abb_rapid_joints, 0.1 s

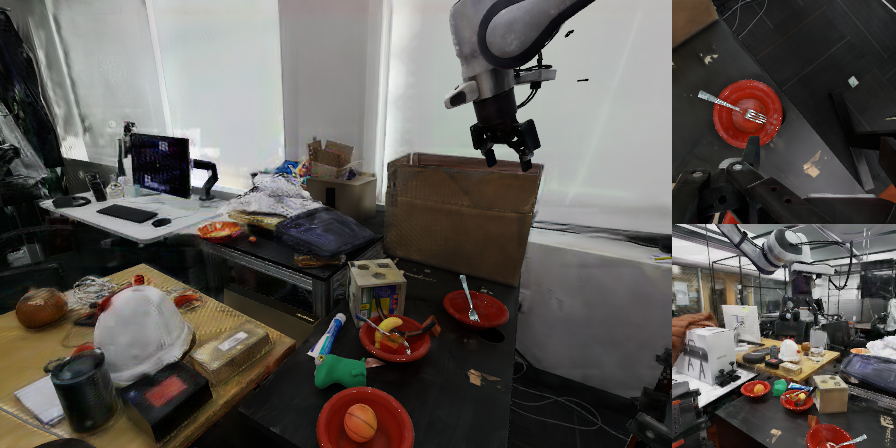R joints -21 10 15 -110 -27 108 -67, 534 -165 472, -22 -39 -89, -93 35 7, 88. Camera 244 584 604, 71 -61 -35, -65 -76 1
MoveAbsJ [-21.0,10.4,14.7,-110.2,-27.4,107.8,-66.5], vmax, fine, tool0;
g_MoveTo 87.9;

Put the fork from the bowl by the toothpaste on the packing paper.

MoveAbsJ [-27.0,25.0,17.9,-101.3,-30.3,113.9,-87.3], vmax, fine, tool0;
